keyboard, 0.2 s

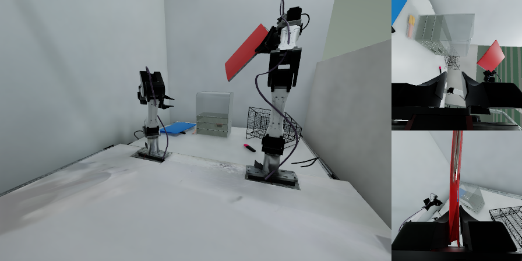R 342 -167 959, -43 3 90, 80 48 36, 11. L -162 132 1085, 79 13 59, 12 -99 6, 38. Camera 399, 0 29 96, 100 0 0

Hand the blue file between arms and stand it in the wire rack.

R> d6 f4 s5 i2 e1 l4 x11 L> a7 f22 w5 k1 q1 j1
